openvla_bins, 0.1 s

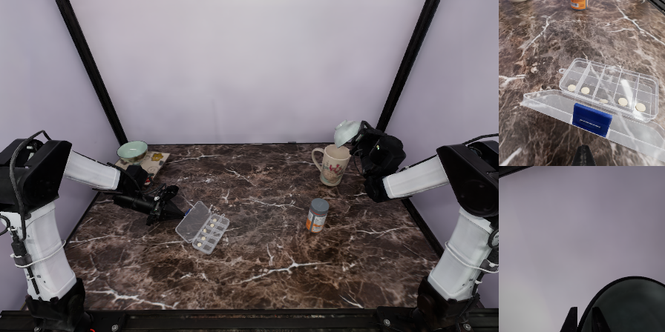R 364 -129 765, 13 -79 61, -19 58 79, 13. L -215 157 756, 89 37 27, -3 64 -77, 0. Camera 655, -1 -76 -65

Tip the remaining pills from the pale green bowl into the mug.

128 127 128 128 128 128 0 128 128 128 128 128 128 0
